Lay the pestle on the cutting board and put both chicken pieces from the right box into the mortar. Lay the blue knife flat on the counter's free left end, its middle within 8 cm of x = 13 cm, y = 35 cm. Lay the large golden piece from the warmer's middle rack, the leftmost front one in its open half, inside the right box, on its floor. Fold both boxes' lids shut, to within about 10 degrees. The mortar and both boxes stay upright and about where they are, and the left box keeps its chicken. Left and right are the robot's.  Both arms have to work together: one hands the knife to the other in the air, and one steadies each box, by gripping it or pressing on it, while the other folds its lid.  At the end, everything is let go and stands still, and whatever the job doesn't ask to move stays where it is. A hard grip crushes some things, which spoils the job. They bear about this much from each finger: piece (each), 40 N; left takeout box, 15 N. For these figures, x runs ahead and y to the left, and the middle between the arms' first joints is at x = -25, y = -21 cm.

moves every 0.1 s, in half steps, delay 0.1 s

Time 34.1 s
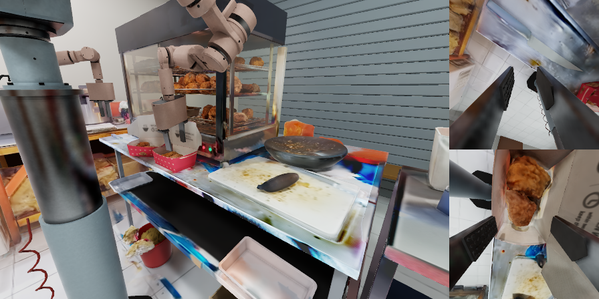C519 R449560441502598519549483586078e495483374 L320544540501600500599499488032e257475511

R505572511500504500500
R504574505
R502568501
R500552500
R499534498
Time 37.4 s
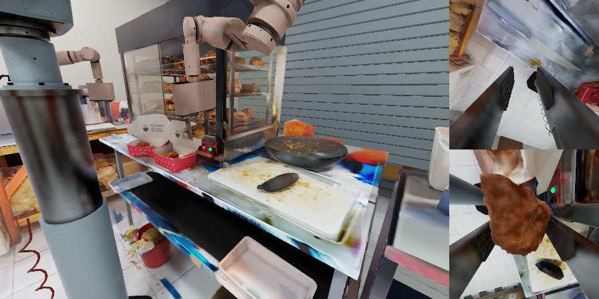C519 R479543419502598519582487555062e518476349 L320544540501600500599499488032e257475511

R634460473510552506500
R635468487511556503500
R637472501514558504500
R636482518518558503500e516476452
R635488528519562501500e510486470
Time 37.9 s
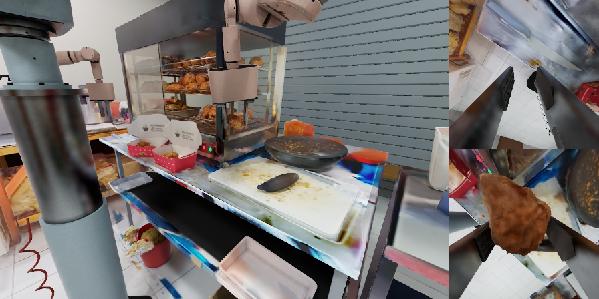C519 R513534417509596528599488507062e527469330 L320544540501600500599499488032e257475511

R630494540521562500500
R625498552523560502500
R615514561523558502500
R607522570525558501500
R598536581526556505500
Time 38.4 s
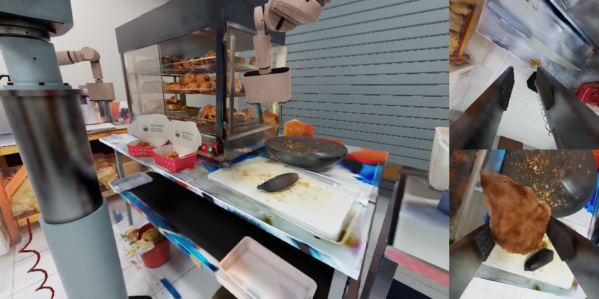C519 R546534430527589537586495450062e526471330 L320544540501600500599499488032e257475511

R588546585527552507500
R580560585526548509500
R571570584523544514500
R558570573518536514500
R545568564516530512500e451508593
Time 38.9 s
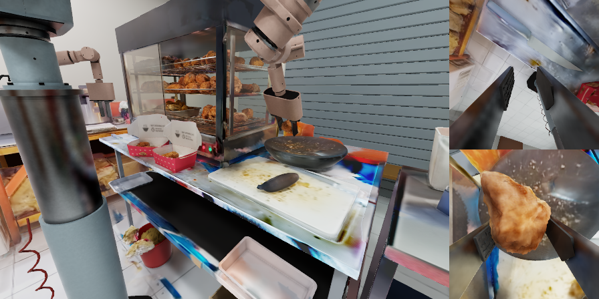C519 R570548450538583541555516418062e517480348 L320544540501600500599499488032e257475511

R529566544510518507500
R513564530505506505500
R506546515
R500530506
R499514504500502500521
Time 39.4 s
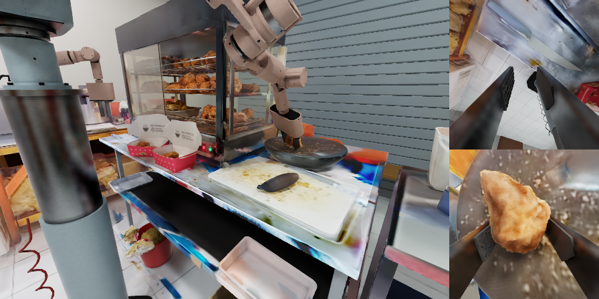C519 R576564458539582542544523413061e508480364 L320544540501600500599499488032e257475511

R499502504500500500521
R500500500500500500508
R500498500
hold
hold
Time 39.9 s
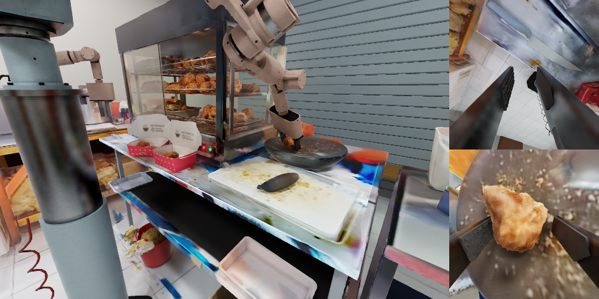C519 R576564459539582542543524413082e508480365 L320544540501600500599499488032e257475511

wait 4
R496490495
R491478490
R480454474498498501500
R468440459497500503500
R449442429490500507500
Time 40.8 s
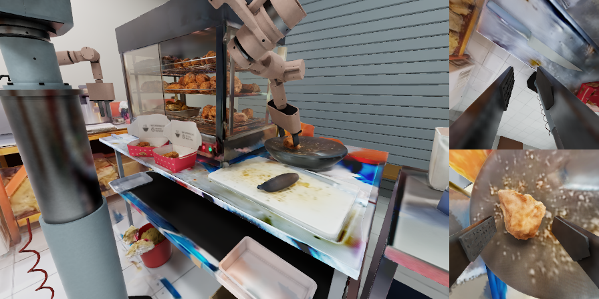C519 R572557456538582542543524413082e511482358 L320544540501600500599499488032e257475511

R435446410485500513500
R425460403482500516500
R418468402482500518500
R411482407482498518500
R406490408482498518500
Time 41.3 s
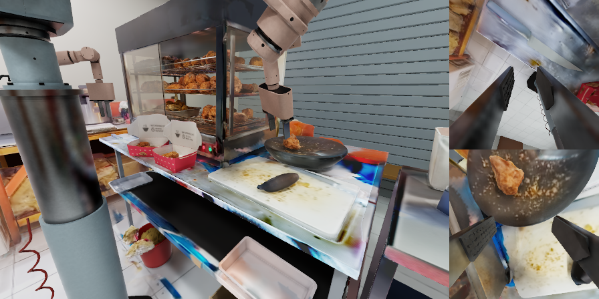C519 R553545434527592530539518410082e519481341 L320544540501600500599499488032e257475511

R398500419485496519500
R390506427485494519500e494520473
R380512444486492518500e486526487
R374514459488490516500
R369514479491490513500
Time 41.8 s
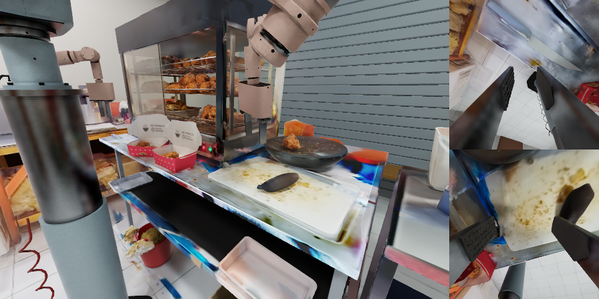C519 R524546415510598517540512409082e518485335 L320544540501600500599499488032e257475511

R368512498494488510500
R367510515496486507500
R370510524495488505500
R371510536497488505500
R371508545501488502500
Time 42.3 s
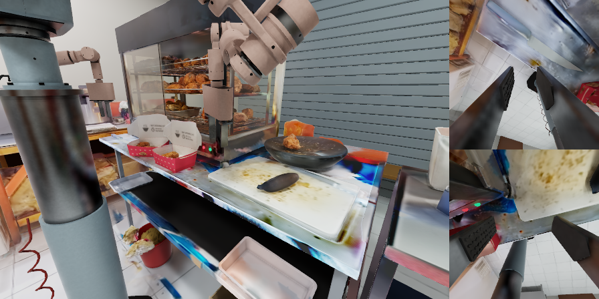C519 R490549417501599512548511413082e509491345 L320544540501600500599499488032e257475511

R375508556504488499500
R377510566503488497500
R384512574505490496500
R389516579509490493500
R393524584510490493500
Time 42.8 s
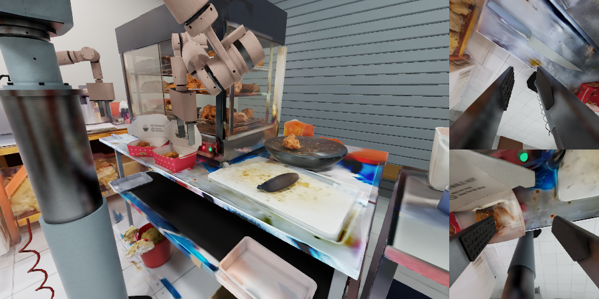C519 R460552433502599516556512418082e491496364 L320544540501600500599499488032e257475511

R399530585512492492500
R415530574510494493500
R425530567510494493500
R450520545507496494500
R468512526
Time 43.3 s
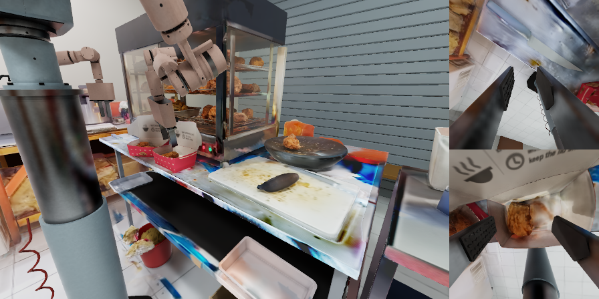C519 R438559452508596526561515423082e473497376 L320544540501600500599499488032e257475511

R483504513
R495502504
hold
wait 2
R501512502
R503524503
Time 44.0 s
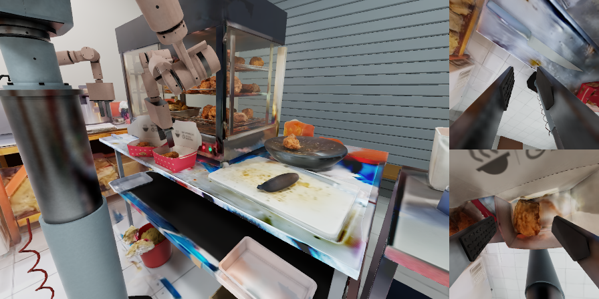C519 R436561455509596526562515423082e469497378 L320544540501600500599499488032e257475511

R505548505502498499500
R508568506
R507574502
R502566501
R502548499
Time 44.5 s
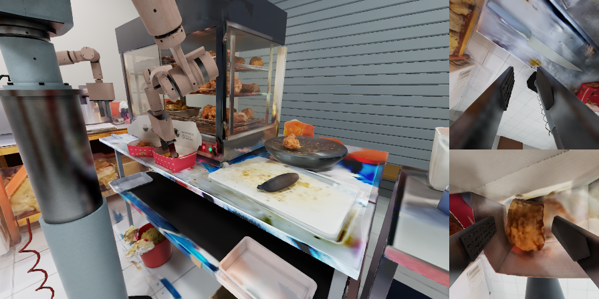C519 R437575456509596527562516423082e467500375 L320544540501600500599499488032e257475511

R499530498
R500514500498500501495
R499504498498500501495
R500500500500500500491
R500500500500500500491
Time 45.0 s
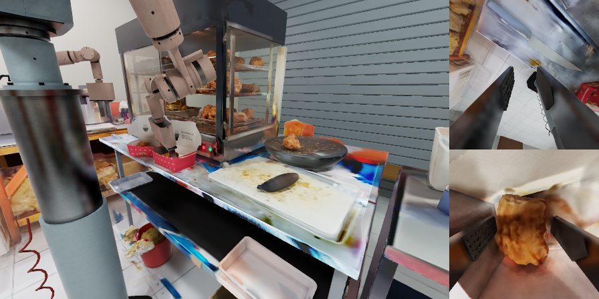C519 R437580456509596527562516423077e466501374 L320544540501600500599499488032e257475511

R500500500500500500491
R500500500500500500491
R499500498500500500491
R500500500500500500491
R500502500500500500491
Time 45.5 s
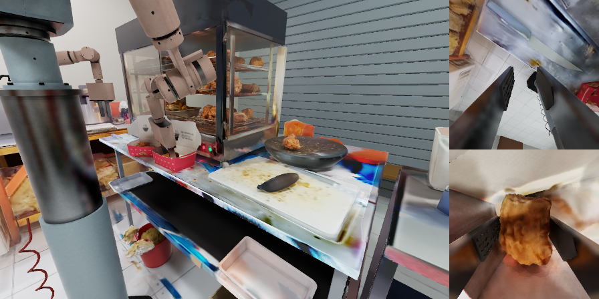C519 R437580456509596527562516423064e466501374 L320544540501600500599499488032e257475511

R500500500500500500491
R500500500500500500495
R500500500500500500495
R500500500500500500495
R500500500500500500505
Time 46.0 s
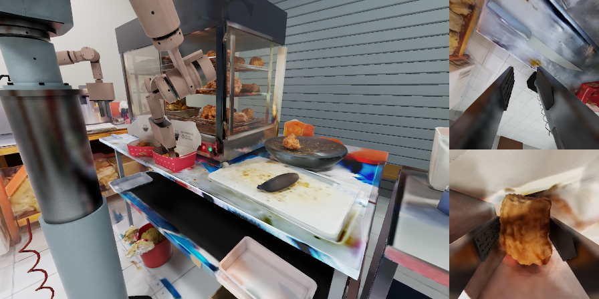C519 R437580456509596527562516423064e466501374 L320544540501600500599499488032e257475511

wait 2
R500486500
R499472498
R501444496
R500420494500498500500
R524420475499484498500
R546430456499470496500
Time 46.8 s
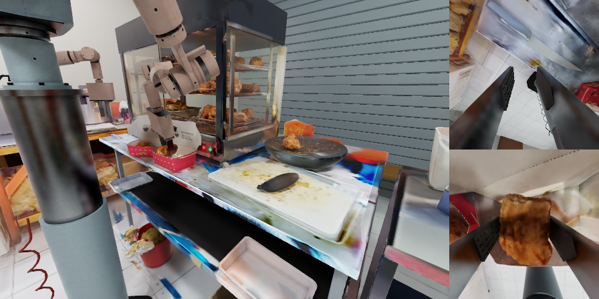C519 R437568454508596526565515426064e471499374 L320544540501600500599499488032e257475511

R575438435498460492500
R588438421497450490500
R601444415493446490500
R607448416490444488500
R613456420490442486500
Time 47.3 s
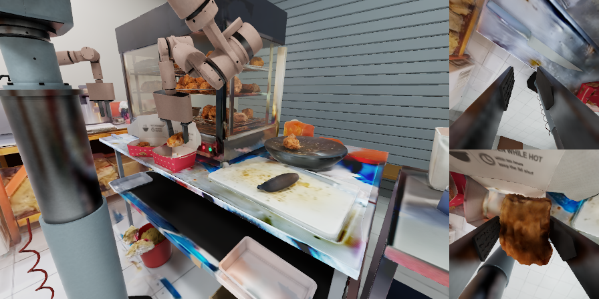C519 R456552436502597524592507461064e497491364 L320544540501600500599499488032e257475511

R618460423489440484500
R620470433489442484500
R624476440489442482500
R626482452491442482500
R631484463491442482500e554430439
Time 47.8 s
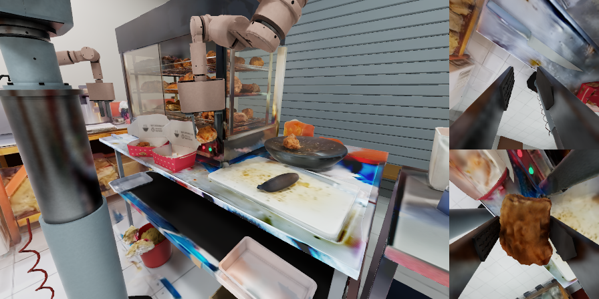C519 R485543418504599517597492521064e519475348 L320544540501600500599499488032e257475511

R634490475490444480500e542436451
R637494486492444477500
R640498494492444477500
R641502500492444479500
R639506513494446479500
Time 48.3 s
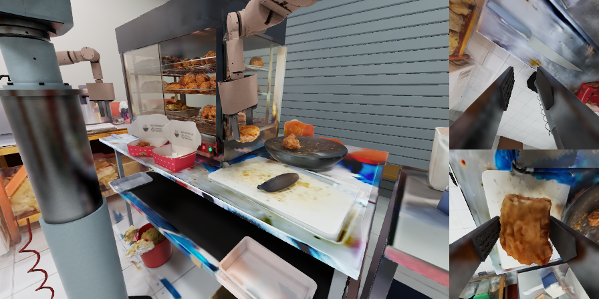C519 R520542414515598514566480573064e528462336 L320544540501600500599499488032e257475511

R639508521495450476500
R636512532497450476500
R634514541497452476500
R628518549499456475500
R623520555501458473500
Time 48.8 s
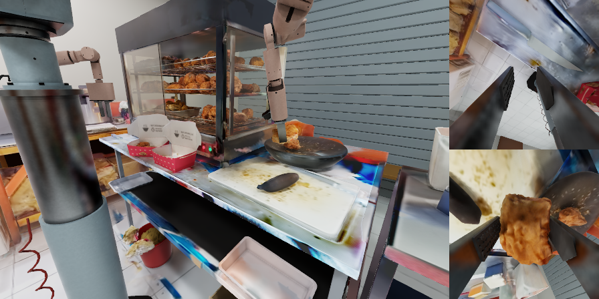C519 R557545422528594521516474595064e529459335 L320544540501600500599499488032e257475511

R619524562500458471500
R615528567500460471500e475534553
R595534565503468474500e471538558
R582540562504474478500
R552550544501484487500
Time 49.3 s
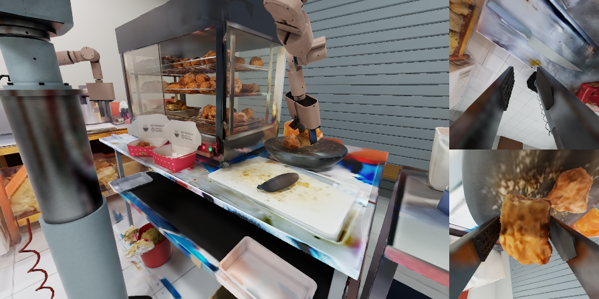C519 R587552438542584535472476593064e524465347 L320544540501600500599499488032e257475511

R526560526501498496500
R505548517
R494534508
R497518503501500502519
R499504502501500502519
